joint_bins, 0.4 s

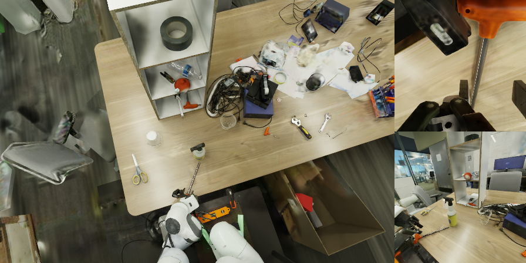R joints 119 31 -50 -171 46 186 58, 281 136 78, 37 -28 -89, 54 84 -4, 42. Camera 239 118 1427, 26 -8 -96, -25 -97 2

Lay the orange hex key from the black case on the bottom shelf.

135 135 139 129 151 126 124 132
